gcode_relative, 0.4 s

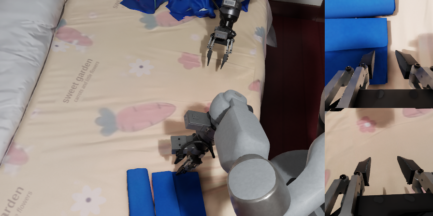R 442 -238 70, 0 71 -70, 100 0 0, 51. L 431 233 53, 39 18 -90, 43 -90 0, 40. Camera 275 777 1005, 23 -60 -76, -93 -36 0

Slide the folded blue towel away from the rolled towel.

T1 G91 G1 X0.1 Y0.5 Z0.1 A0.0 B0.0 C0.0 S49.8
T2 G91 G1 X0.4 Y-0.1 Z-5.0 A0.0 B0.0 C0.0 S39.7
